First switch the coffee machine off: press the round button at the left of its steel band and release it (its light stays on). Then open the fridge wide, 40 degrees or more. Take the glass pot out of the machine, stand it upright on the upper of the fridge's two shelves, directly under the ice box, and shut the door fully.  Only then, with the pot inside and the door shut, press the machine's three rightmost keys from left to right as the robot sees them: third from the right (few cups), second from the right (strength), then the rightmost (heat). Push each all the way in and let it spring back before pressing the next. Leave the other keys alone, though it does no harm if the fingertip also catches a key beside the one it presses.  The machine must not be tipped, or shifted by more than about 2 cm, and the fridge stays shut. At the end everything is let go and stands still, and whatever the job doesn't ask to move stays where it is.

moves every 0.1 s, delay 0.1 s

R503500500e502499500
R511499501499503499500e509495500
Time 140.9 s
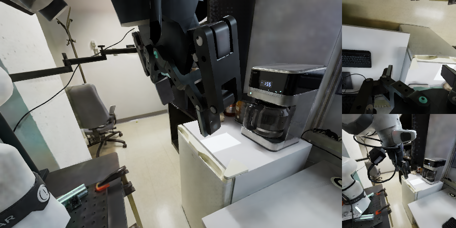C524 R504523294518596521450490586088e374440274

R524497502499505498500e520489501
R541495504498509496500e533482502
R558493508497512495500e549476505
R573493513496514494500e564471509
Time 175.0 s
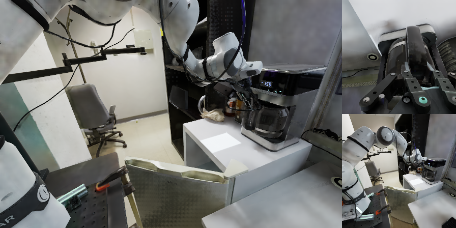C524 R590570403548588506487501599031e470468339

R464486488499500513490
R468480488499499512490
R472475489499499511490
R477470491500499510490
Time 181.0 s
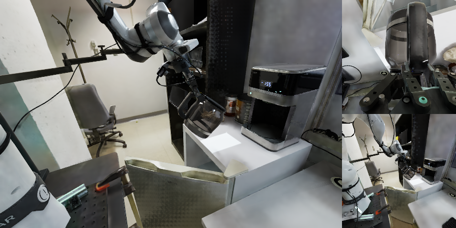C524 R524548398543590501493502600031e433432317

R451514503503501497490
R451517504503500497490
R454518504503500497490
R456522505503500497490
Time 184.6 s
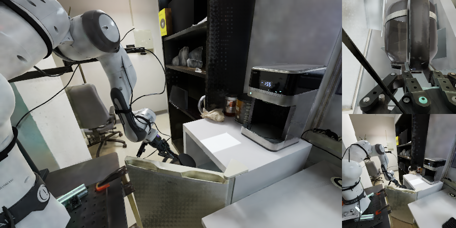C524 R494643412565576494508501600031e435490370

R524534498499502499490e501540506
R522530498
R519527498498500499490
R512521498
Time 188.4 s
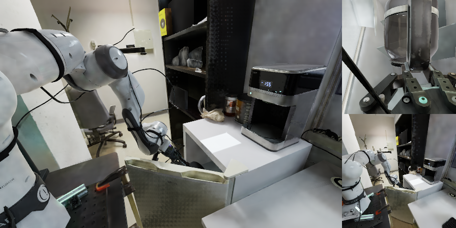C524 R510659412568573492510501599031e436512372

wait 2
R505500501500499500490
R509499503500497500490
R517498506500494500490
R526497510500491500490
R533497513501488500490
R538498515501487499490e509516496
R538500516501486499490e510521495
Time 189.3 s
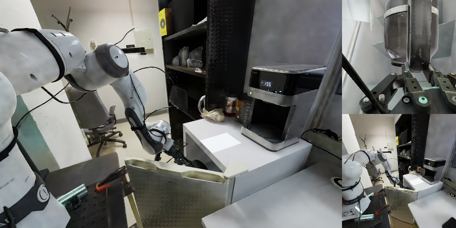C524 R515657414568573497504501600031e438512372

R537504516500486499490
R532507516500486499490
R530508516500486500490
R528508515500487500490
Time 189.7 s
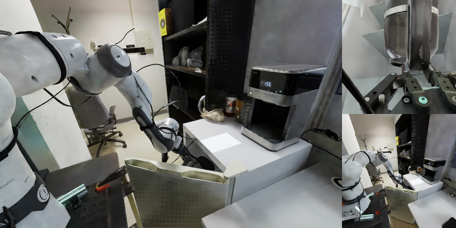C524 R525655417569572504493501600031e441514371

R526507514501488500490
R524509512501490500490
R521511512501492500490
R518514512501495500490
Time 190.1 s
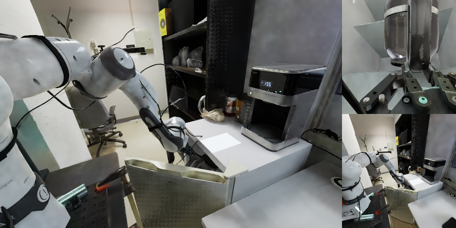C524 R533654418568572510484501599031e444517369

R516516512501495500490
R514517511501496500490
R512518511501497501490
R508516510501497501490e519518487
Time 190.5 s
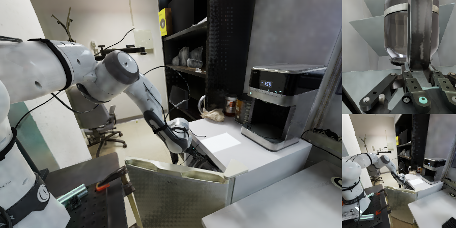C524 R537655420569572512482501598031e448520367

R507516510e519517487
R508515509
R509512508
R509511508
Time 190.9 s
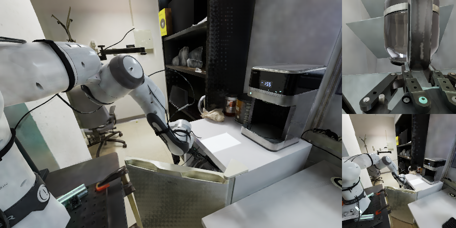C524 R539657421567573512482500598031e451522365

R508511508
R506511507
R506512507
R504511506e510513491
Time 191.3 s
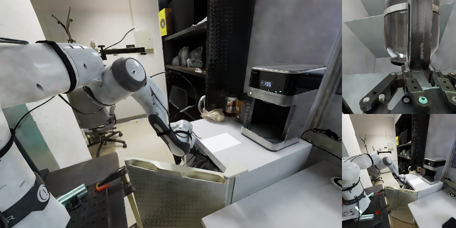C524 R540658422567573513481500598031e453523364

R504510505e509512492
R503509505
R504507504
R504507504
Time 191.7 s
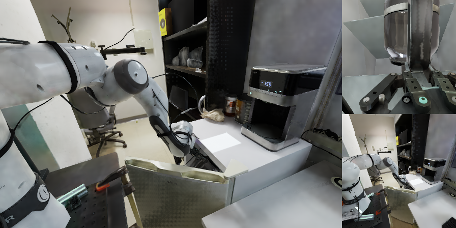C524 R540659422567573513482500598031e455524363

R503507504
R502507504
R501506503
R500505501
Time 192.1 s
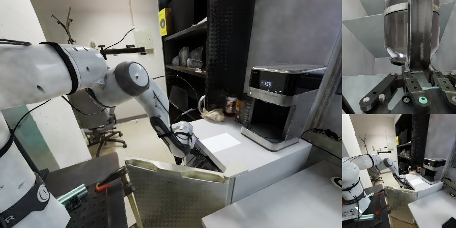C524 R541659423568572513480500598031e455525362

R499504499
R498504498
R498504497
R498504497
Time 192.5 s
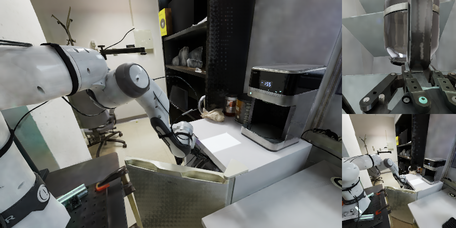C524 R542659424568572514480500598031e455526362

R498504497
R495506497
R493509497499501502490
R488510496499502503490
R483512495499503505490
R478514494499504506490
R473516493499504507490
R469518491499505508490
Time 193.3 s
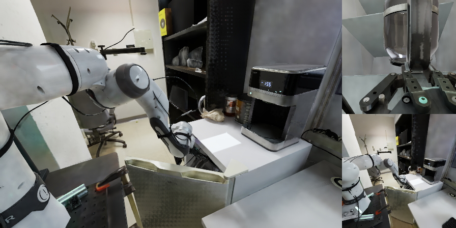C524 R540660425568572514480500598031e455526362

R468518489499505508490e501494501
R469518487498506507490e501493501
R500500500500500500490
R500500500
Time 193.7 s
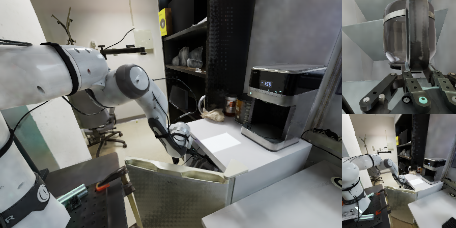C524 R536662426566574513482499598031e455526362

R507495500
R506495500
R503495502
R502495503
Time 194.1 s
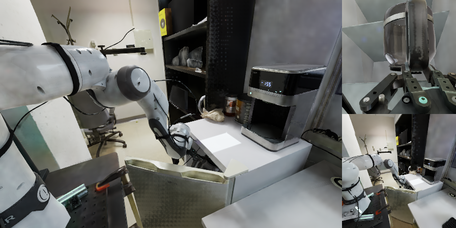C524 R537662425566574513481500598031e456526362

R501495503
R501495503
R501495503
R501496502
R500496501
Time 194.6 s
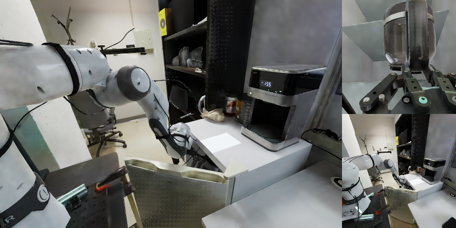C524 R537662425566574513480500598031e456526361

R500497500
R500497500
R500498499
R498498499500501501490
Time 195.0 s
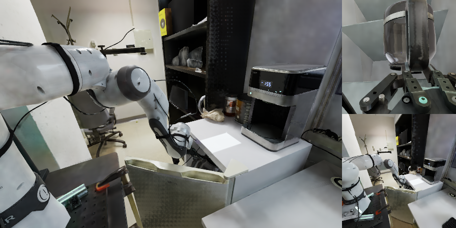C524 R537662426567573514481499598031e456526362

R495500499
R491502499
R486504498499502502490
R481506497499502502490
R478508495499503503490
R475511493499504503490
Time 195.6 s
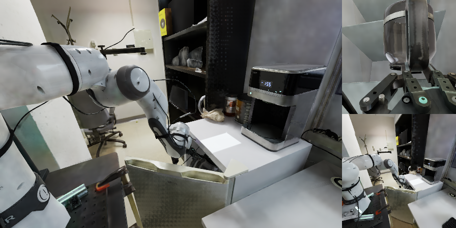C524 R536662427566574514480499598031e455526362

R474513492498504503490
R475515491498504503490
R477517490498505503490
R487518489498505503490e506505495
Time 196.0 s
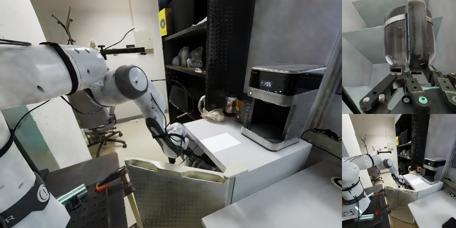C524 R531664427566574513481499598031e454526363

R497518488499505503490e511510491
R505519488498505504490
R513519487498504504490
R517520488498503504490
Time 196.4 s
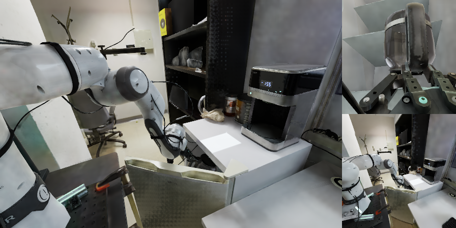C524 R530665426565575511485498599031e454526362

R518522489498503504490
R516524491498502504490
R513524493498502504490
R508522494498502503490
